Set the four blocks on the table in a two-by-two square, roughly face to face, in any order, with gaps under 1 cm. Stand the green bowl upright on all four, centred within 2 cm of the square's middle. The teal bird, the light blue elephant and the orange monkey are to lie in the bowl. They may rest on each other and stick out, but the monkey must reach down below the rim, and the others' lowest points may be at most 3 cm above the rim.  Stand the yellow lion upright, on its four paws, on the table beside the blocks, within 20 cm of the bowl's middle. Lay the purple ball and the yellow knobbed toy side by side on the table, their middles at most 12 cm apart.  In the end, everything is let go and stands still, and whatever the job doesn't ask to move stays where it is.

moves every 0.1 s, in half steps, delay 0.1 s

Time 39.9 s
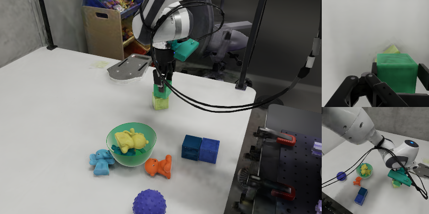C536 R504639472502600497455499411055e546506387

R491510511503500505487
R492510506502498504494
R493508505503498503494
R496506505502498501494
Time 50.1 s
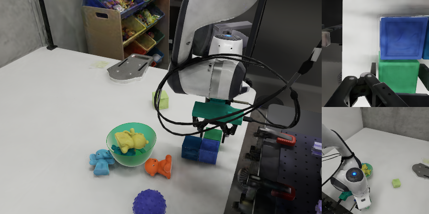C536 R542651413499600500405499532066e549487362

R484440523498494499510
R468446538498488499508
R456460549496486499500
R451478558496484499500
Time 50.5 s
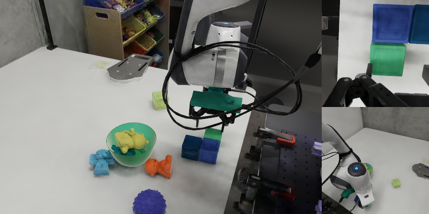C536 R539644419499600501404499527077e552484361

R447490570496482499500
R443498578497480497500
R444506583497480495500
R445512587498478493500
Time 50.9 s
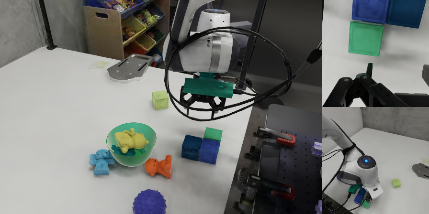C536 R531639428496600501402496517076e553483363

R447516591496478492500
R447518591496478492500
R446518593496476492500
R447518594499474492500
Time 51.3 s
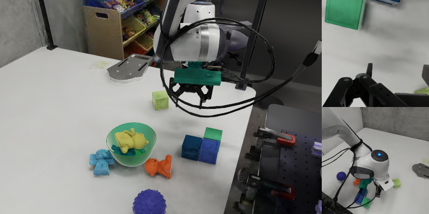C536 R522637441496600500400496507076e550488367

R446518593499474492500
R447518591499474492500
R447518591498472490500
R447518591498472490500
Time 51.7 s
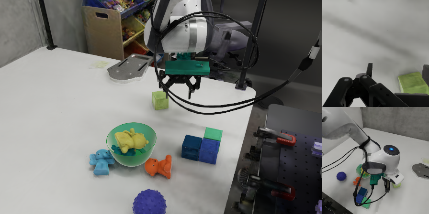C536 R514636452496600501400496497076e547493371

R448518590498472490500
R465520567498478490500
R468524560498480490500
R471526551498482490500
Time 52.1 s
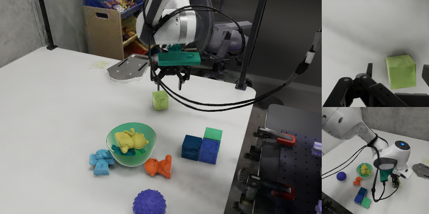C536 R507635464496600501401496486076e545499377

R470526548498482490500
R475526539496484492500
R482532531496486492500
R485538524496488492500
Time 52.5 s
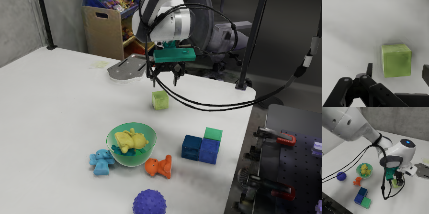C536 R503636470496600501402496481076e544504380

R487540518496488492500
R488540514496488492500
R490540512496490492500
R490538512496490492500
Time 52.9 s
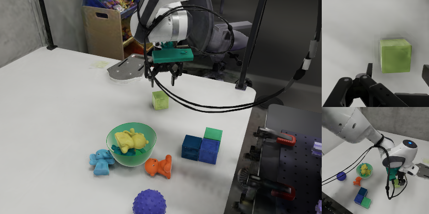C536 R501638473496600501402496479076e543507382

R491538511496490492500
R494534508496490492500
R496530505495492491500
R499526502495494491500
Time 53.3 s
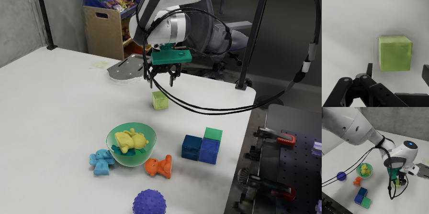C536 R500640474496600501403496477076e543509383

R498524499496494492500
R501522498496494492500
R500522497496494492500
R501520498497496495500
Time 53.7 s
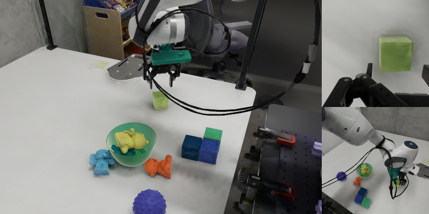C536 R500641474497600500403497475076e543511384

R500514500
R499508502
hold
R498496499
